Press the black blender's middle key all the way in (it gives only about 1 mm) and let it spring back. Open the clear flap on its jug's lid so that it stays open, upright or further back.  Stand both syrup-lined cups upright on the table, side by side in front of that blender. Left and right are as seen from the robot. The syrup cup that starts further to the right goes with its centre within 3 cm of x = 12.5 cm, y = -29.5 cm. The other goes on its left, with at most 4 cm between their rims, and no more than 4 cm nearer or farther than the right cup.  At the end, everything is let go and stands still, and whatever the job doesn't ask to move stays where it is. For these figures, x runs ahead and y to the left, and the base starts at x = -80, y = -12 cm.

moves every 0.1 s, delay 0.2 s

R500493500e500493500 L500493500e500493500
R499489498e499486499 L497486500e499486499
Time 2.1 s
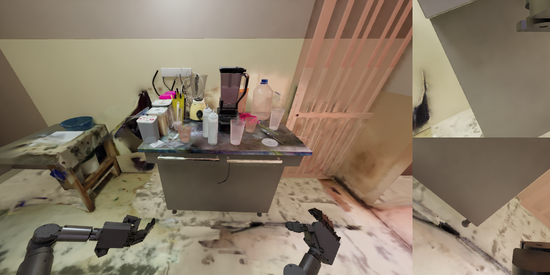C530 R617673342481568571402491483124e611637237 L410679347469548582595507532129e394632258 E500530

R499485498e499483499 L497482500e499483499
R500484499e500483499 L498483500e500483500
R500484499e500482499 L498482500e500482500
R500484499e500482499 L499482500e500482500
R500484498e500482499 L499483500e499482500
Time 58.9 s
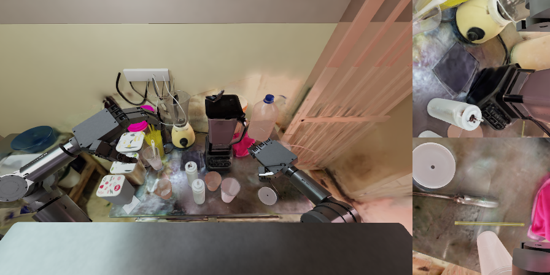C548 R562635328521597508495509401095e580629217 L446591328539591509533477592116e417630251 E500549

L514483513506495490500e504501478
L512486513504494489500e503500478
L509490512503493489500e504499476
L508494511500492489500e504498475
L507500511498491490500e503498475
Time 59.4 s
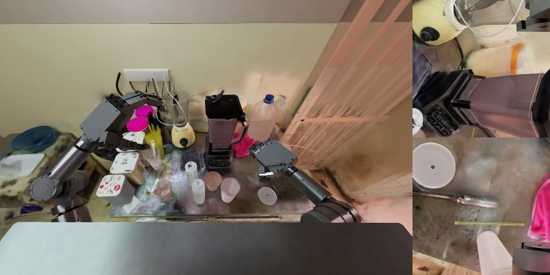C548 R562635328521597508495509401095e580629217 L452583335554581525517461590116e420631239 E500549

L505506510496490491500e502497474
L505512508493489491500e502496474
L505518506492489492500e502495475
L505523503490490494500e501494476
L506528499487491495500e500494478
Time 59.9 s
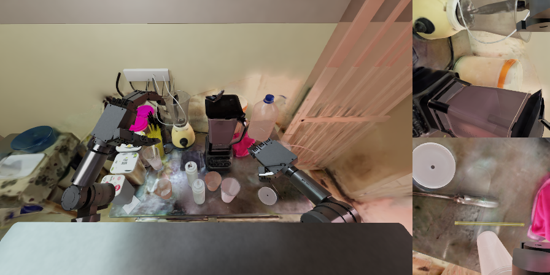C548 R562635328521597508495509401095e580629217 L455587340560574531492467594116e421629226 E500549

L506533495486491497500e500493478
L508536490485492498500e499492477
L508538486485493500500e498492479
L509540482484494502500e498492480
L510540477483495502500e498492482
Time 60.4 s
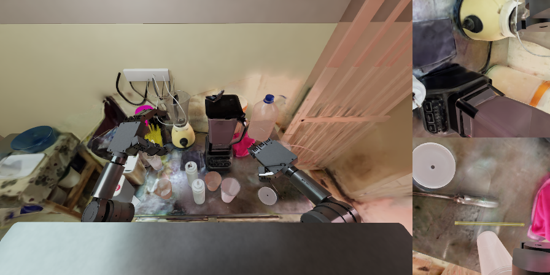C548 R562635328521597508495509401095e580629217 L459605337561577521475493597116e421625213 E500549

L512539472483497501500e500491481
L511537470484497503500e499492483
L511533468484498504500e498492485
L509530467485499504500e498493487
L510527466486500504500e497493487
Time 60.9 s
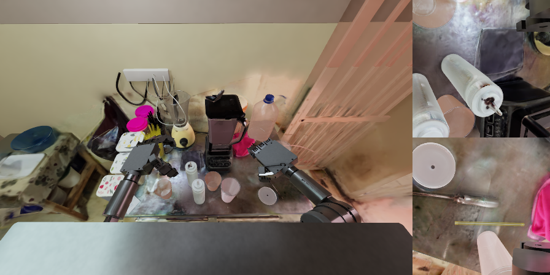C548 R562635328521597508495509401095e580629217 L464626322553585500468520592116e420621204 E500549

L508524467488501505500e497493488
L506520470489501504500e497494490
L506517472490502503500e497495492
L505513475492502503500e497495493
L503509480494501502500e498496494
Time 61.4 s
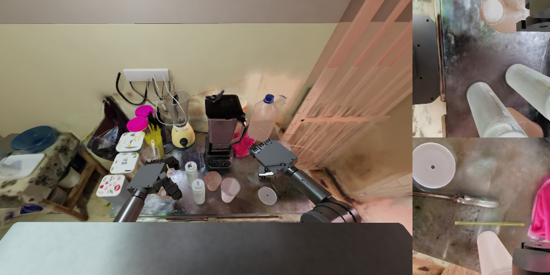C548 R562635328521597508495509401095e580629217 L468638306547586480467538586116e419618199 E500549

L503506486496501502500e499497496
L501504492e500499498
L501501497e500499500
hold
hold
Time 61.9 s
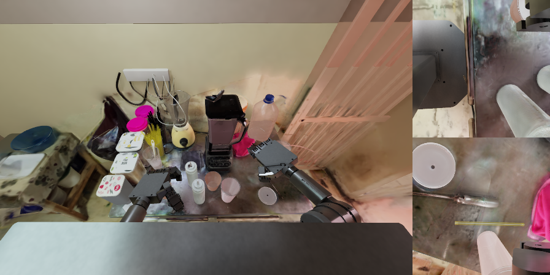C548 R562635328521597508495509401095e580629217 L469641299544586473467543584116e418617196 E500549

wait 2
L500505500
L501510500
L502521500
L503531501499500500500
L502537501
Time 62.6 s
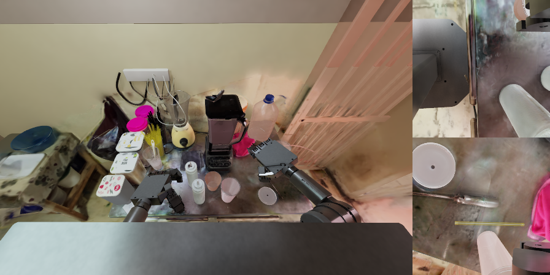C548 R562635328521597508495509401095e580629217 L470647299545585473467544584116e416618197 E500549

L502539500
L502538500
L503535501
L503531502
L503529501
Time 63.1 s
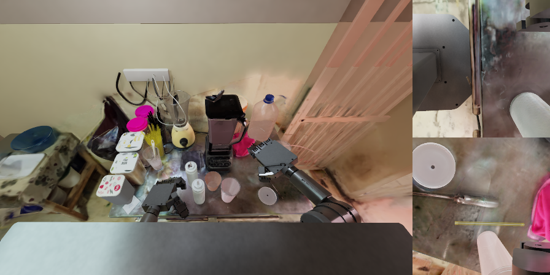C548 R562635328521597508495509401095e580629217 L472667299546585472467545583116e410621201 E500549

L503520502
L502514502
L500506501
hold
hold
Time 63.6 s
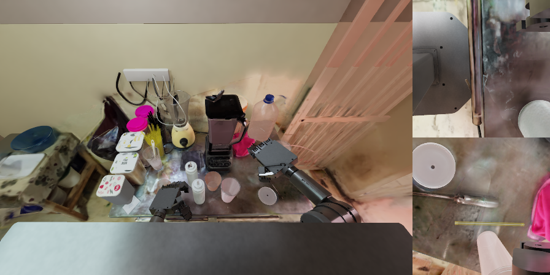C548 R562635328521597508495509401095e580629217 L474677299544585472467545583116e408624206 E500549

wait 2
L503505502
L506511505
L507515507
L508517509
L507518508
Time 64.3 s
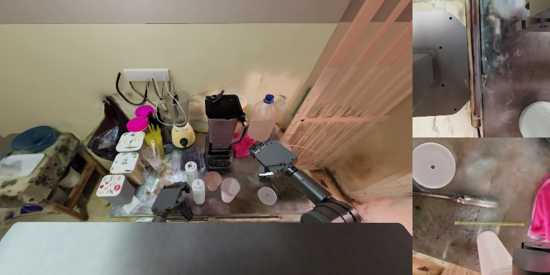C548 R562635328521597508495509401095e580629217 L476681301545585472467545583116e409625209 E500549

L505518505
L504517502
L504516501
L505508499
L506501497
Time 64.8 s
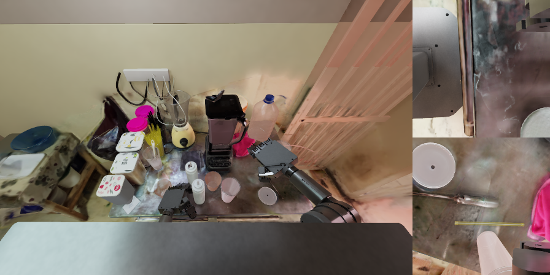C548 R562635328521597508495509401095e580629217 L478691303544585472467545583116e410627215 E500549

L506500497
L505500497
L504499497
L503499498
hold
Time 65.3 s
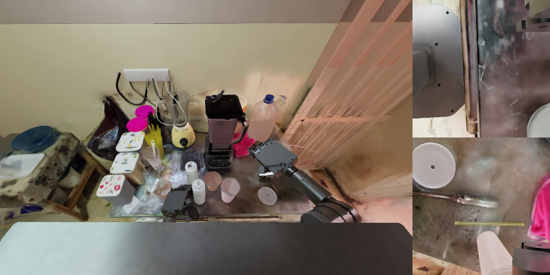C548 R562635328521597508495509401095e580629217 L481692302544585472467544583116e411627216 E500549

hold
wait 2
L502500498
L502500498
L503500497
L504500497
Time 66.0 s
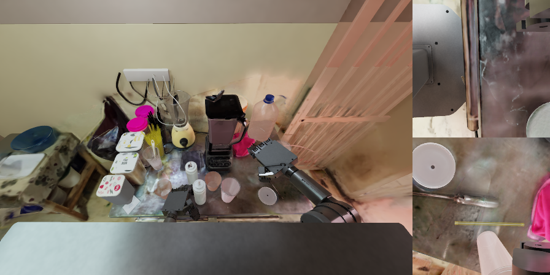C548 R562635328521597508495509401095e580629217 L482691302544585472467544583116e412627216 E500549

L503499497
L502499497
L502500499
hold
hold
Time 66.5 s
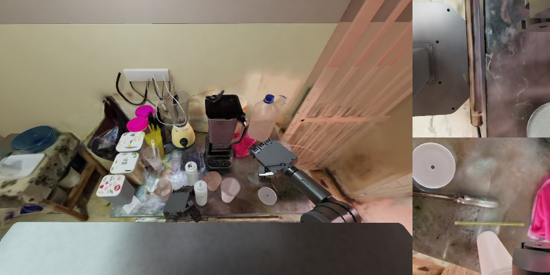C548 R562635328521597508495509401095e580629217 L483692300544585472467544583117e413627216 E500549

hold
hold
L500499499
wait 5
L501500499
L501500498
hold
hold
hold
hold
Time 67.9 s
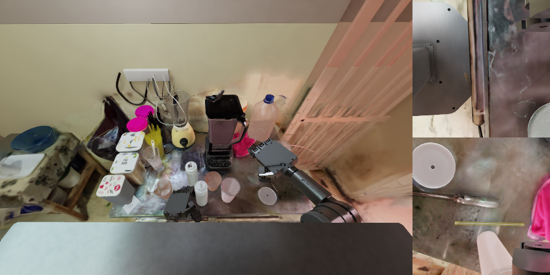C548 R562635328521597508495509401095e580629217 L484691300544585472467544583117e412627216 E500549

L497499503501501500500
L493499506
L492502504503503502500
L494505502506505503500
L493506502506506504500
L494505502506506504500
L494506502506506504500
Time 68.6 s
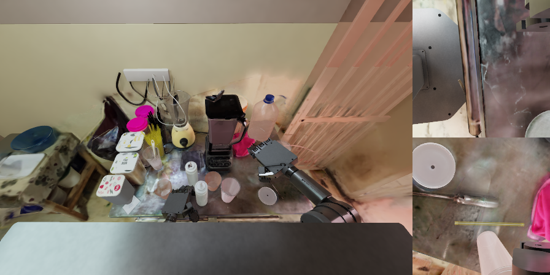C548 R562635328521597508495509401095e580629217 L481693301539589475471537588117e407628219 E500549

L494505503506506504500
L494505503506506504500
L493505502507506504500
L496504504505504503500
L498502507502503502500
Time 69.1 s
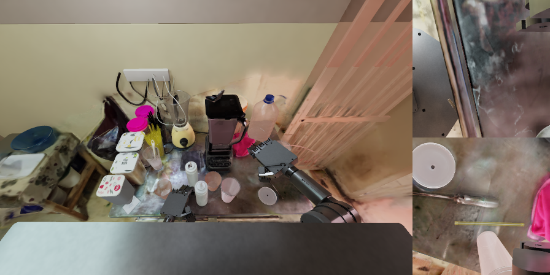C548 R562635328521597508495509401095e580629217 L478696302531593482479525595117e401629224 E500549

L500500507
L501500506
L500501504
L500500503
L501499502
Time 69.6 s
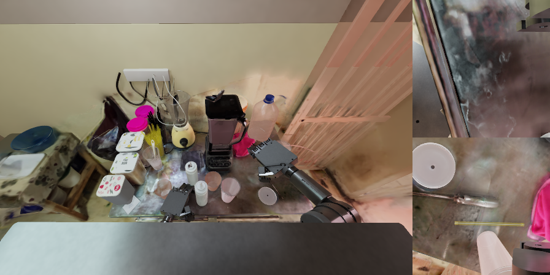C548 R562635328521597508495509401095e580629217 L477697305529594483482523596117e400630227 E500549

hold
hold
hold
L500501501
L500501503
L500500505
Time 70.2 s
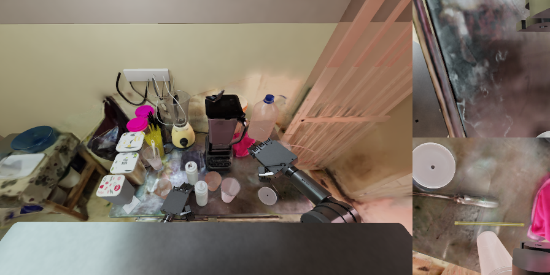C548 R562635328521597508495509401095e580629217 L477697305529594483482523596117e400630228 E500549

L500500506
L500500505
L500500503500499500500
hold
hold
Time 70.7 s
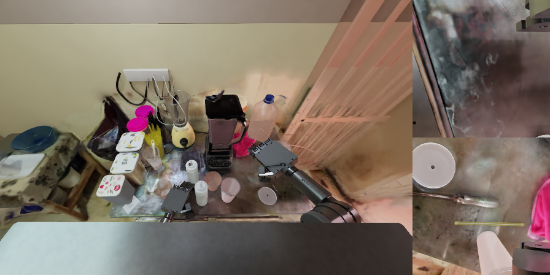C548 R562635328521597508495509401095e580629217 L478697308529594483482522596117e400630229 E500549

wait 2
L500500502
L499500504
L499500504
L500500504
L500499503
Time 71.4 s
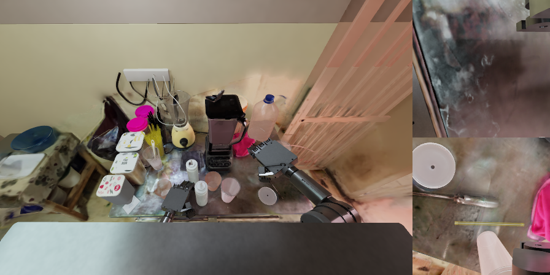C548 R562635328521597508495509401095e580629217 L477697309529594484481522596116e401630229 E500549

hold
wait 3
L500500501
hold
hold
hold
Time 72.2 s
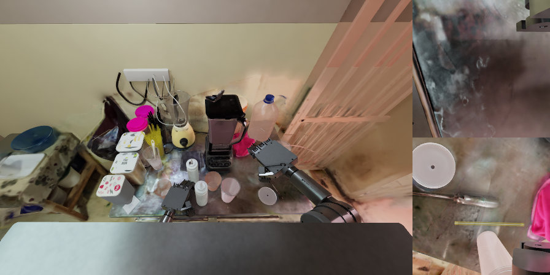C548 R562635328521597508495509401095e580629217 L477697310529594484481522596116e400630229 E500549

hold
L500498495
L499497490
L498487487
L496478485
L492468489499501501500
L489460494499501502500
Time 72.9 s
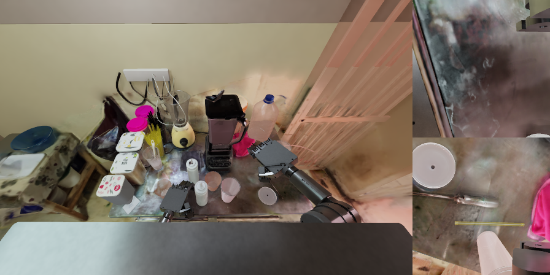C548 R562635328521597508495509401095e580629217 L476691306528595485481521596116e398629224 E500549

L481459500500502506500
L474459506501504511500
L468473512501505514500
L464485518501506514500
L463497522501506514500
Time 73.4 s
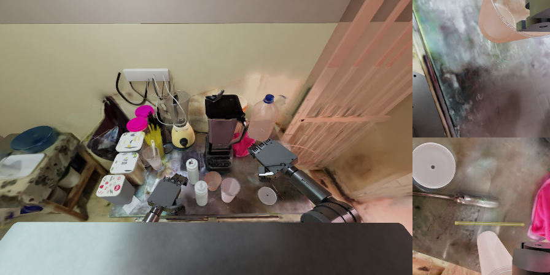C548 R562635328521597508495509401095e580629217 L464671308509598485484517597116e393627214 E500549

L465505524501505514500
L467507523501505514500
L469505523501505512500
L478504516501503508500
L487502510501501505500
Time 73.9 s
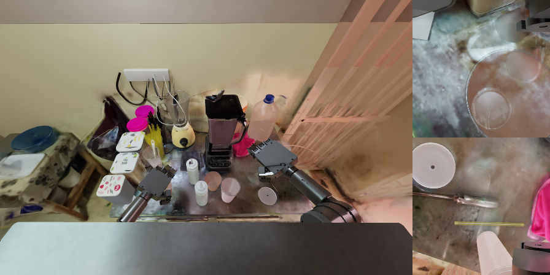C548 R562635328521597508495509401095e580629217 L444673320480597488490511599116e388627218 E500549

L494501505
L498500501
hold
hold
hold
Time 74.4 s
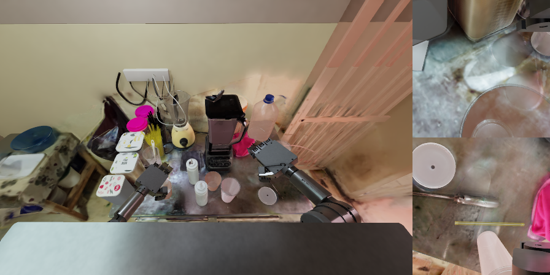C548 R562635328521597508495509401095e580629217 L441673323475596489491509599116e384627222 E500549

hold
L501505499
L501510499
L501517498
L501524496
L500524498
L499520499
L499515500
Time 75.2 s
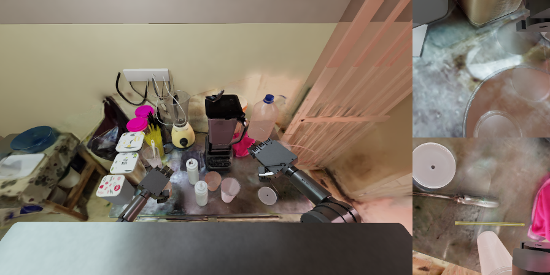C548 R562635328521597508495509401095e580629217 L442683321477597488491510599117e387628220 E500549

L498511502
L499506501
hold
hold
hold
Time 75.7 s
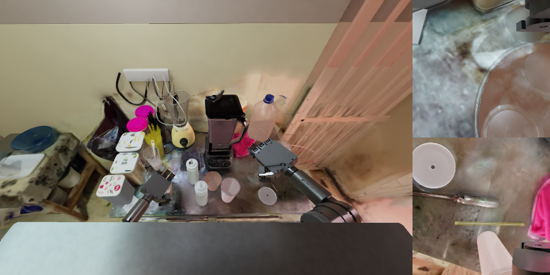C548 R562635328521597508495509401095e580629217 L441689321476596488491510599117e385628223 E500549

L500499500500501500473
L499499501500501500473
L499499501500500500485
L500499501500500500479
hold
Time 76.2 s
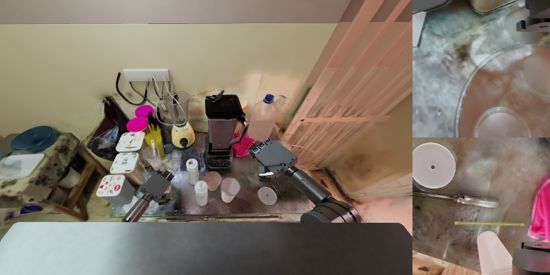C548 R562635328521597508495509401095e580629217 L441688321475596489491509599073e384628223 E500549

hold
L500499500
L501498500
L504491498
L506485497
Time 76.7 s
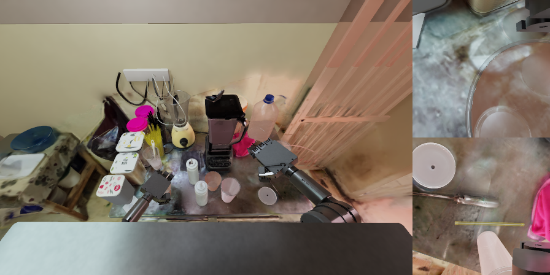C548 R562635328521597508495509401095e580629217 L441688322475596489492509599070e386628222 E500549

L507486497
L506488498
L504494498
L502499499
hold
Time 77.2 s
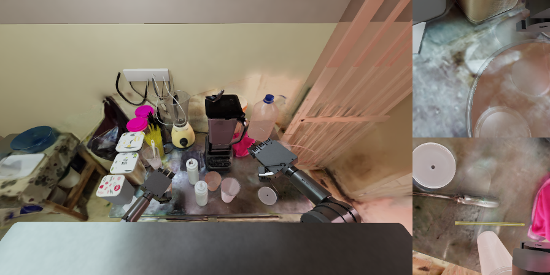C548 R562635328521597508495509401095e580629217 L444681321475596490492509599070e391628217 E500549

hold
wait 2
L504499498
L509500497
L519501494
L527501491
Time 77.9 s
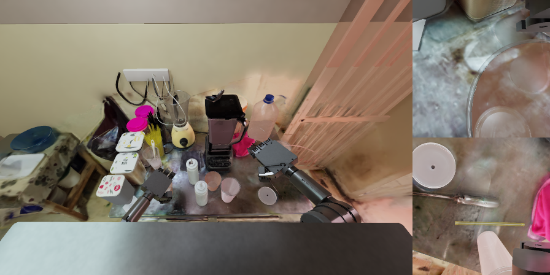C548 R562635328521597508495509401095e580629217 L445681320475596489492509599070e393628217 E500549

L527503491
L526507491
L514510496
L503513500
L499510501
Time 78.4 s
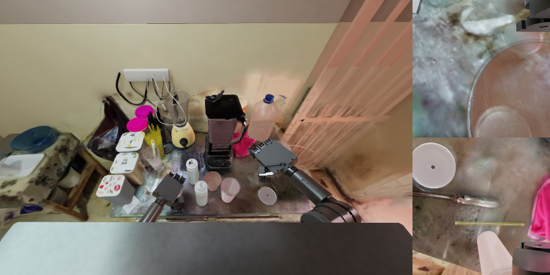C548 R562635328521597508495509401095e580629217 L459685315477597488492510599070e398629218 E500549

L499506501
L499503500
hold
hold
hold
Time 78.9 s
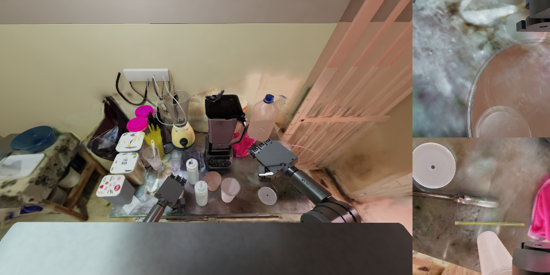C548 R562635328521597508495509401095e580629217 L458688316475596489492510599070e397629221 E500549

L500500500500500500525
L500500500500500500525
L500500500500500500508
hold
hold
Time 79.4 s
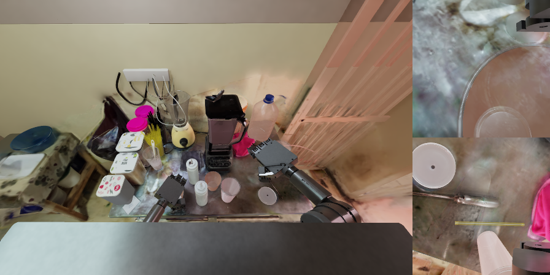C548 R562635328521597508495509401095e580629217 L458688316475596489492510599087e397629221 E500549

hold
L500499500500500500524
L500500500500500500524
L500500500500500500509
hold
hold
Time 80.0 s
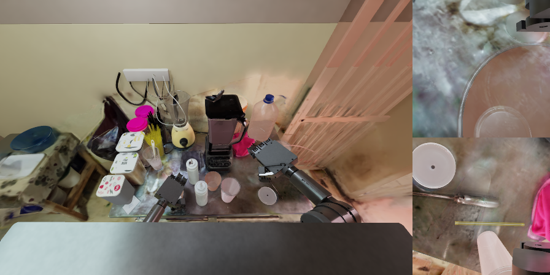C548 R562635328521597508495509401095e580629217 L458689316476596489492510599109e397629221 E500549

hold
L500499500500500500507
L500498500500500500507
L500490500
L499482499
L500469498
L500460498
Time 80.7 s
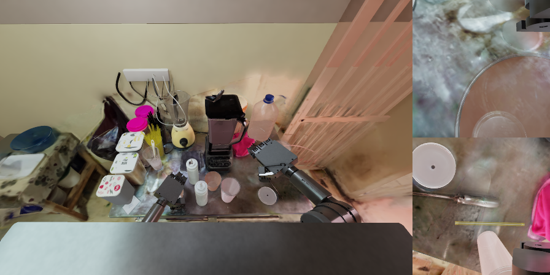C548 R562635328521597508495509401095e580629217 L458684316474596490492508599115e397628218 E500549

L490463489498503493500
L480471479496507488500
L469482472496512485500
L459497465494515484500
L456498463495516485500
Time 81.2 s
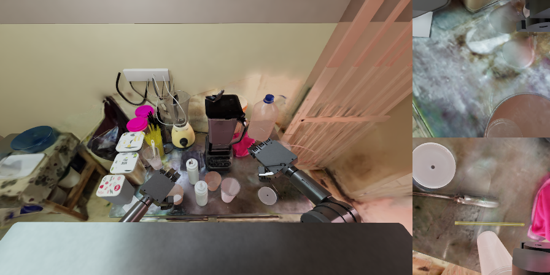C548 R562635328521597508495509401095e580629217 L449667309487599489504512599115e388622207 E500549

L456498463495517484500
L465513469495515486500
L473526478497512488500
L484535489498507492500
L493540497499503495500e523521508
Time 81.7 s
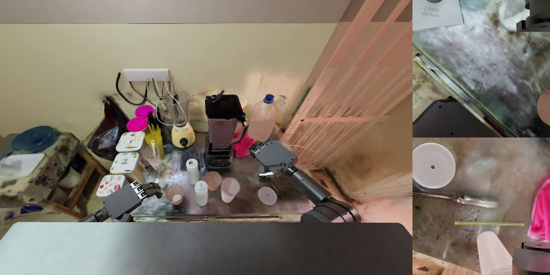C548 R562635328521597508495509401095e580629217 L429672292510597480534515593116e363611202 E500549

L499537500499502497500e528522508
L502532501
L503528502
L503526502
L503519502
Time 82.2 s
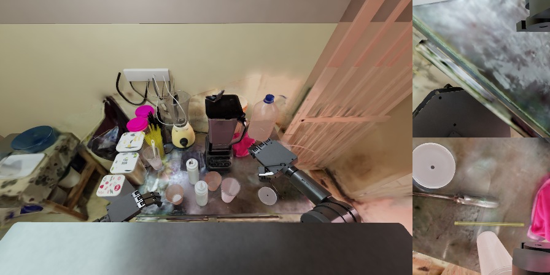C548 R562635328521597508495509401095e580629217 L427692291514597478538515591116e371619206 E500549

L503514502
L502507501e510505503
Le507502499
hold
hold
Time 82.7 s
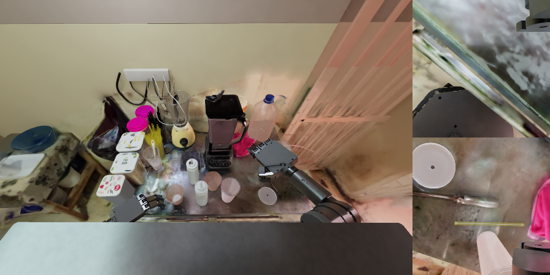C548 R562635328521597508495509401095e580629217 L428699292514597478538515591116e376623209 E500549

hold
L503499500
L507499501
L510499503
L512499503
L512500504
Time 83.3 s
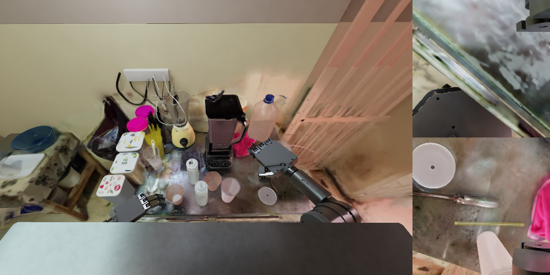C548 R562635328521597508495509401095e580629217 L430699292514597478538515591116e377623209 E500549

L511500505
L510499505
L511499505
L511500505
L510500505
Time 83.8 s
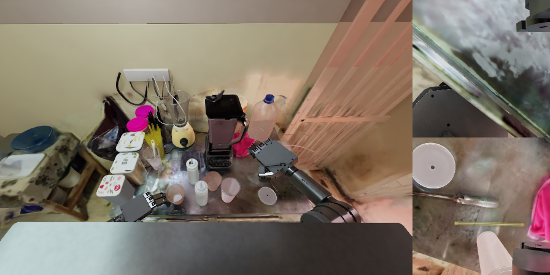C548 R562635328521597508495509401095e580629217 L436699294514597478538515591116e380624210 E500549

L510499505
L511499505
L511500505
L510500505
L508499505
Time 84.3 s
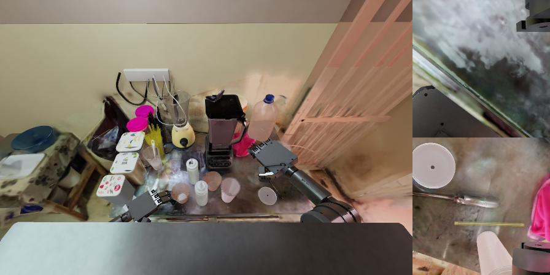C548 R562635328521597508495509401095e580629217 L442698297514597478538515591116e383626212 E500549

L507499504
L504500502
hold
hold
hold
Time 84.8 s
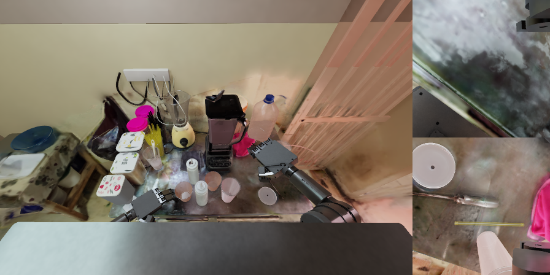C548 R562635328521597508495509401095e580629217 L445698299514597478538515591116e386627213 E500549

L501500500
L503500500500499500500
L505499500500498500500
L506499500500497500500
L506500500500497500500
L506500501500497499500
L506500501500497499500
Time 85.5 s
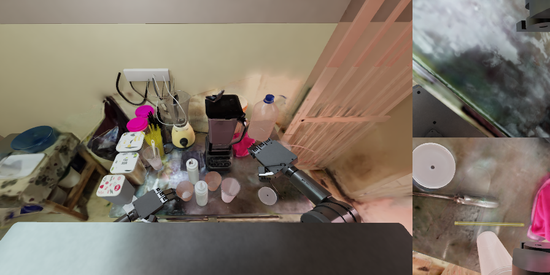C548 R562635328521597508495509401095e580629217 L448698299515597479535515592116e389627212 E500549

L506500500500497500500
L506500500500497500500
L506500500500497500500
L506500501
L506500501500497500500
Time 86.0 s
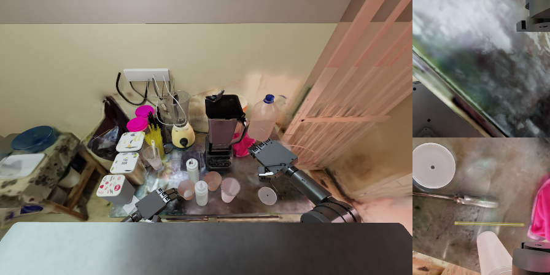C548 R562635328521597508495509401096e580629217 L451698299517597480530514594116e393627210 E500549

L505500500
L504499500499498500500
L502499500
hold
hold
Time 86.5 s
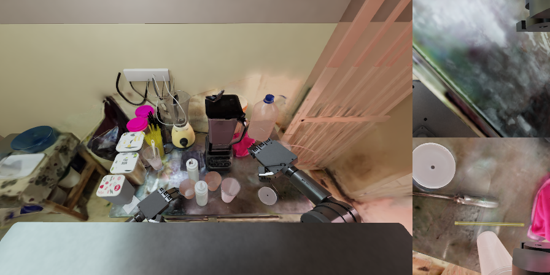C548 R562635328521597508495509401096e580629217 L453698300517597480526515595116e397627208 E500549

hold
L501500501
L502500501
L502500501
L502500502
L503500502
L503500501
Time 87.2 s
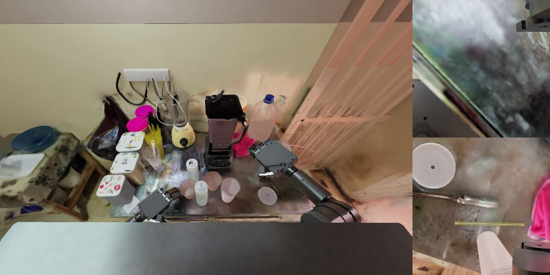C548 R562635328521597508495509401096e580629217 L454698300517596480526515595116e398627208 E500549

L502500501
L502500502
L501499501
hold
hold
